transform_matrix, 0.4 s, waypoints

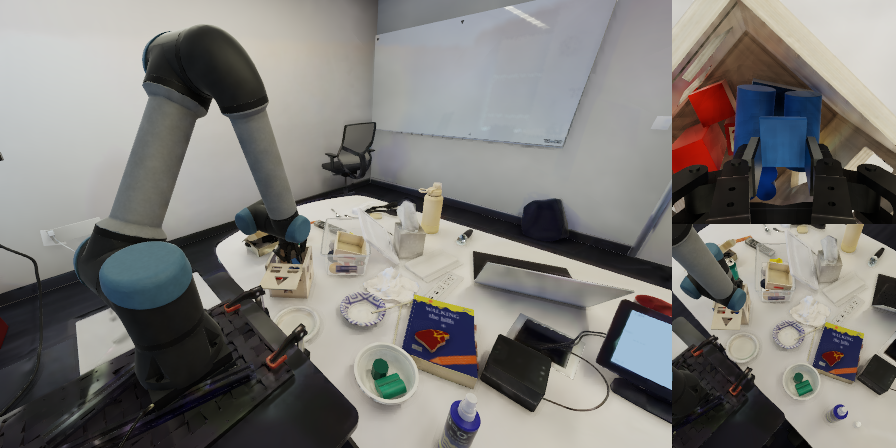R 429 216 108, 12 -2 -99, 98 -14 13, 27. Camera -24 -466 663, 63 63 -45, 70 -71 -2
matrix: 0.140 0.982 0.124 0.429 0.990 -0.139 -0.019 0.216 -0.001 0.125 -0.992 0.108; gripper: 0.027

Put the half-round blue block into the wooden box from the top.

matrix: 0.143 0.982 0.123 0.430 0.990 -0.142 -0.017 0.215 0.001 0.124 -0.992 0.102; gripper: 0.042
